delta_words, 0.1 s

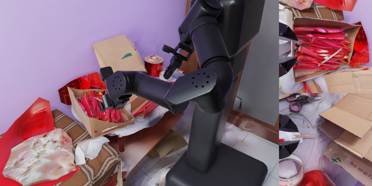R 173 726 1312, -47 88 0, -1 0 100, 21. L -144 618 821, -28 77 58, 90 0 43, 36. Camera 799, 0 55 84, 100 0 0

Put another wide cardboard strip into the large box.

R left 20 down 21 near 2 cw 1 open 1 L right 0 tipaway 0 open 1
